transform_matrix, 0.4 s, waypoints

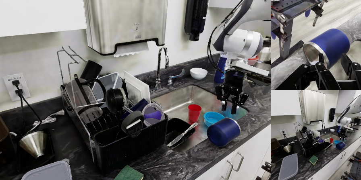R 388 -180 261, -31 68 -66, 73 62 28, 37. Camera 184 516 690, 66 -58 -48, -67 -75 -1
matrix: -0.601 0.735 -0.315 0.388 0.396 0.616 0.681 -0.180 0.694 0.285 -0.661 0.261; gripper: 0.037

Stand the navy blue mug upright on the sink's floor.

matrix: -0.257 0.966 0.041 0.397 0.567 0.116 0.816 -0.196 0.783 0.233 -0.577 0.241
